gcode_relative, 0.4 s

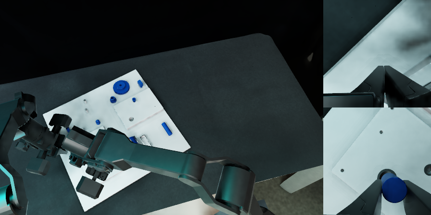R 265 139 79, 21 30 -93, 83 -56 0, 13. L 350 255 35, -12 -23 -97, 89 -46 0, 0. Camera 20 -1 807, 47 -10 -88, -23 -97 -2

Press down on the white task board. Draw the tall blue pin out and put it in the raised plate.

T1 G91 G1 X0.0 Y0.0 Z0.0 A0.0 B0.0 C0.0 S1.8
T2 G91 G1 X0.1 Y1.4 Z3.5
